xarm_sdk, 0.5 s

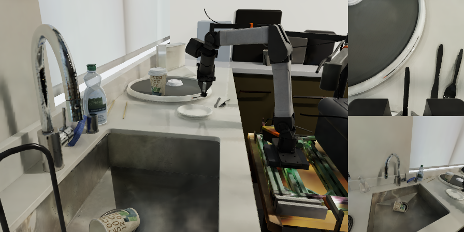R 333 -194 74, 8 -57 -82, -100 -7 -5, 11. Camera 280 972 403, 15 -92 -36, -99 -16 1
arm.set_servo_cartesian([333.2, -193.6, 74.1, -176.4, -34.8, -88.2])
arm.set_gripper_position(122)

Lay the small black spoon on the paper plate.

arm.set_servo_cartesian([355.5, -124.8, 69.3, -172.2, -34.5, -65.5])
arm.set_gripper_position(53)
